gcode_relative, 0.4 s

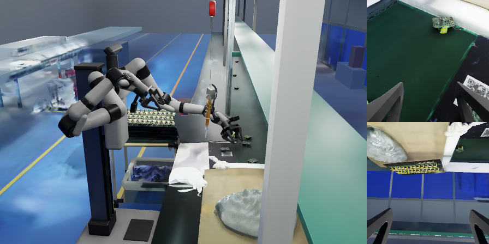R 280 -252 353, 78 -1 -62, 1 100 -1, 89. L 653 63 61, 53 -66 -52, -79 -61 -3, 59. Camera 540 -1687 804, -10 93 -34, 99 11 0

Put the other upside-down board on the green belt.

T1 G91 G1 X0.0 Y0.0 Z0.0 A0.0 B0.0 C0.0 S88.9
T2 G91 G1 X-48.3 Y-8.0 Z-10.4 A3.5 B5.0 C-17.8 S60.9
